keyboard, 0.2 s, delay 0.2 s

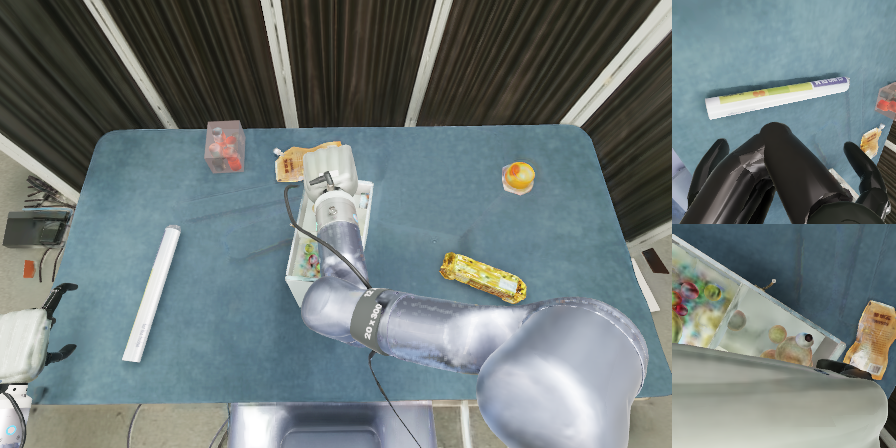R -22 578 317, -14 99 1, -40 -6 91, 55, tips -24 96 117, -43 141 131, -36 79 73, -54 75 74, -70 76 61. L -471 661 110, 24 88 41, 9 -44 89, 98, tips 25 77 129, 39 163 131, 40 84 70, 54 79 61, 67 79 52. Camera 854, 0 91 40, 100 0 0

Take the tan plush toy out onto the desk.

R> f7 s1 x4
